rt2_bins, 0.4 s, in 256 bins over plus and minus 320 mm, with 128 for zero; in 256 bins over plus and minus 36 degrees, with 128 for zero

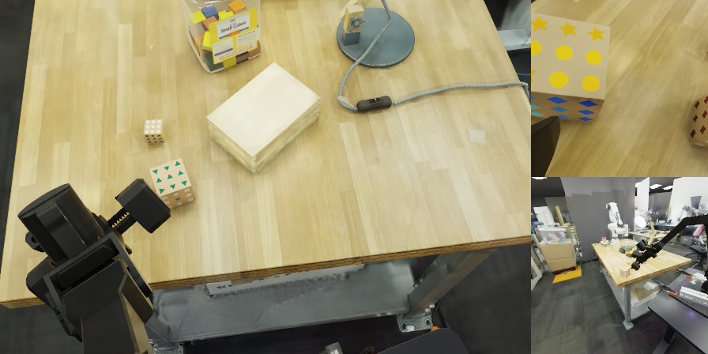R 461 111 101, 70 9 -71, 33 -92 21, 86. Camera 131 -24 743, 44 -14 -89, -35 -93 -3

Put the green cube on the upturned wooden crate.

0 124 144 123 159 138 117 1
